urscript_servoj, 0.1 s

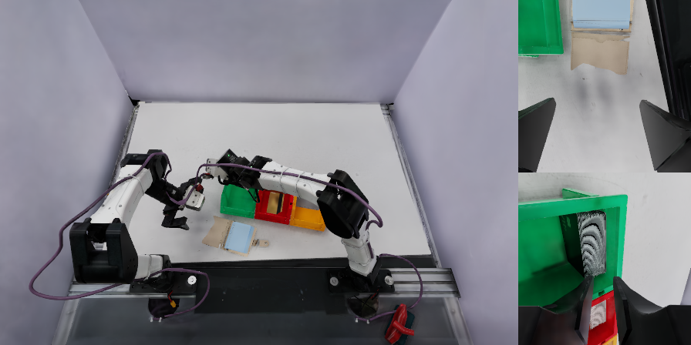R joints 55 119 93 -34 23 -34, 340 49 106, 59 18 -79, 81 -17 56, 20. L joints -1 77 57 -80 41 107, 179 217 136, -15 -65 -74, -97 23 -1, 90. Camera -169 17 957, 52 -1 -86, 0 -100 1
servoj([0.9669, 2.0717, 1.6307, -0.5926, 0.3936, -0.5966]) # right
rq_move(199) # right
servoj([-0.0116, 1.3461, 0.9877, -1.4005, 0.7219, 1.8593]) # left
rq_move(3) # left

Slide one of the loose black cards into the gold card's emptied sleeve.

servoj([0.9810, 2.0802, 1.5941, -0.5214, 0.3868, -0.5981]) # right
rq_move(212) # right
rq_move(5) # left
